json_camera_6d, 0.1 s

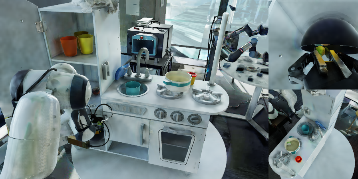R -223 223 1205, 43 14 89, -88 -13 45, 31. Camera 486, 0 -87 -49
{"arm": {"position": [-0.223, 0.223, 1.205], "rotation": [-0.177, 0.981, -0.074, -0.885, -0.126, 0.449], "gripper": 0.031}}

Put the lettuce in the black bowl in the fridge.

{"arm": {"position": [-0.221, 0.226, 1.215], "rotation": [-0.182, 0.981, -0.072, -0.881, -0.130, 0.455], "gripper": 0.046}}
